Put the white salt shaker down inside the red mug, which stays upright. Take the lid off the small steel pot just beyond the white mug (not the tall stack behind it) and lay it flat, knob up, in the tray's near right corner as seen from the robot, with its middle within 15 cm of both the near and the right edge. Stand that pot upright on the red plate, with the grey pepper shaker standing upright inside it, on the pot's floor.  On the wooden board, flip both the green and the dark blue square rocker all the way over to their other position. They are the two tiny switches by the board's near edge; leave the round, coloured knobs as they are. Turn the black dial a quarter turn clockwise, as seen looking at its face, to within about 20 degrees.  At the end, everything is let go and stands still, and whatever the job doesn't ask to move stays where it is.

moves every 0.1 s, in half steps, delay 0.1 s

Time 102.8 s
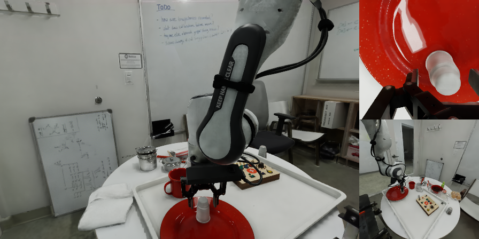C514 R516601366500600500400500494066e564441328

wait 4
R498506499500500500494
R498510499500500500494
R498512499500500500488
R498514499500500500493
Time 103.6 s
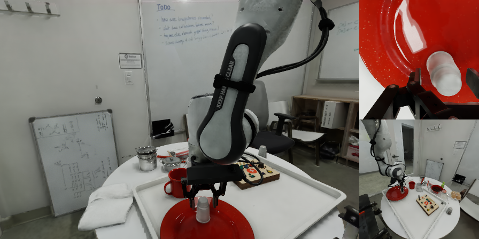C514 R516601365501600500400501494059e564441328

R496514499500500500460
R496512499501500502460
R496512499501500502460
R496512499501500502460
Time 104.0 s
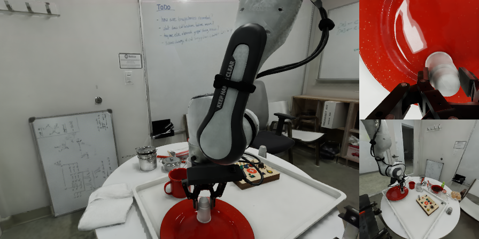C514 R516601365501600500400501494040e564441328

R496512499501500502461
R496512499501500502461
R496512499501500502461
R496512499
R496512499
R496512499
R496512499
R496512499
R496512499
R496512499
R496512499
R496512499
R496512499
R496512499
R496512499
R498506499
R498500501
R498496501
R498490501
R498490501
R498490501
R500490500
R498490501
R498490501
R498490501
R500490500
R500490500
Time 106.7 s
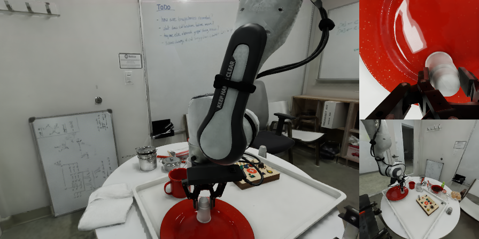C514 R516601365500600500400500494039e564441328

R500490500
R500490500
R500492500
R502492499
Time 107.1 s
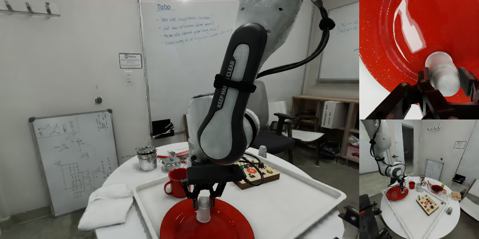C514 R516600365500600501400500495039e564441328

R502496499
hold
hold
hold
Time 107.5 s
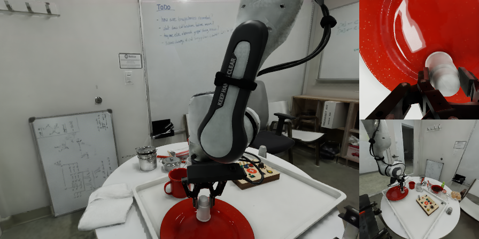C514 R516599365500600501400500495039e564440328

hold
R499472504
R497442509
R495412512
R496390514
R494382521
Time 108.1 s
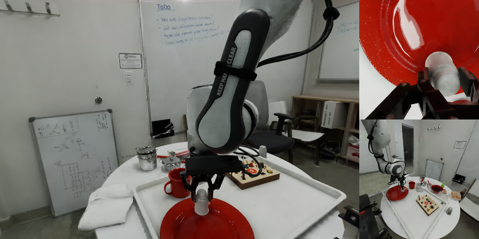C514 R514593367499600501400499495039e567436326

R491384526
R484408543
R476434558
R474464552
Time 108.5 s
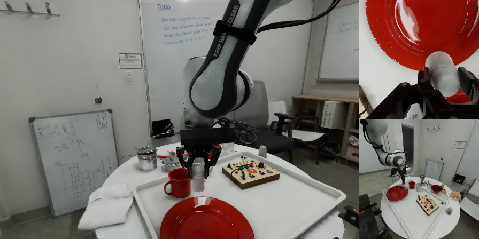C514 R512576372499600501400499495039e572426323

R465492563
R457510572498498499490
R458518567
R453526571
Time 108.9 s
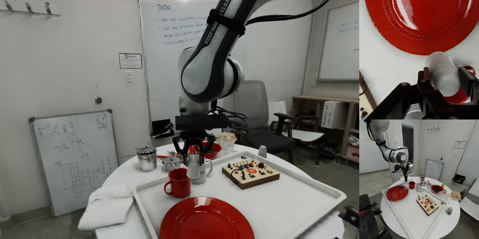C514 R509571379499600501400499495039e574426324

R454530568
R455530564
R459528557
R465526548
